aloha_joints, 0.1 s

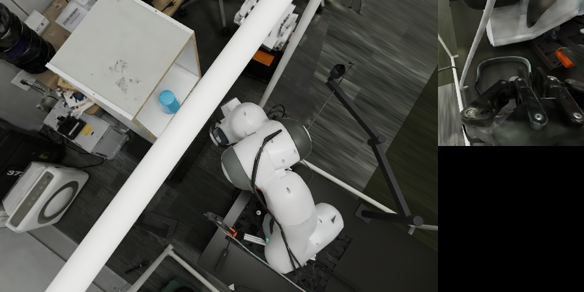R joints -18 38 -13 -129 -5 106 -11, 167 -169 5, -84 30 -45, 33 94 1, 25. Camera 278 40 1224, 10 -14 -99, -82 -58 0
[-0.321, 0.666, -0.229, -2.257, -0.082, 1.849, -0.192, 0.29]

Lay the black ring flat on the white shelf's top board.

[-0.325, 0.652, -0.223, -2.276, -0.073, 1.868, -0.172, 0.30]
